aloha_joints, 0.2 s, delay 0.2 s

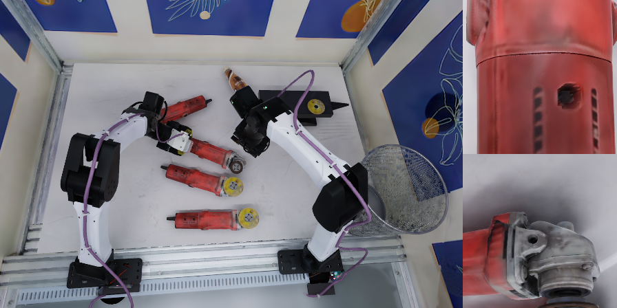R joints 30 109 96 -69 1 71, 342 -110 143, 13 7 -99, -64 -76 -14, 39. L joints -16 127 86 -35 41 102, 408 77 32, 1 -67 -74, -84 39 -37, 50. Camera -18 23 925, 39 -10 -91, -6 -99 9
[-0.271, 2.209, 1.501, -0.603, 0.718, 1.780, 0.52, 0.525, 1.902, 1.674, -1.199, 0.009, 1.236, 0.41]

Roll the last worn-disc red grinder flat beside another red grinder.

[-0.279, 2.317, 1.736, -0.935, 0.685, 1.780, 0.08, 0.525, 1.902, 1.674, -1.199, 0.009, 1.236, 0.42]
